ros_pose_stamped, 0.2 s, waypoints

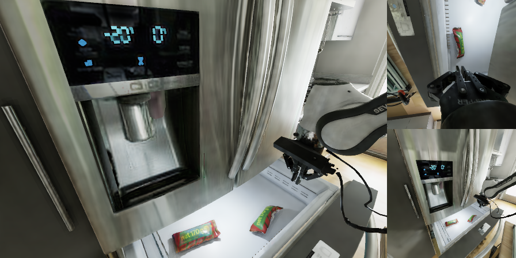R 431 -93 30, 7 -4 -100, 97 -23 8, 12. Camera 338 483 457, 67 -62 -42, -69 -72 -4
pose: {position: {x: 0.4306, y: -0.0932, z: 0.0303}, orientation: {x: 0.784, y: 0.620, z: 0.015, w: 0.039}}
gripper: {position: 0.0118}

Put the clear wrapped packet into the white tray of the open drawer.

pose: {position: {x: 0.4488, y: -0.0805, z: -0.0120}, orientation: {x: 0.757, y: 0.651, z: 0.046, w: 0.003}}
gripper: {position: 0.0532}
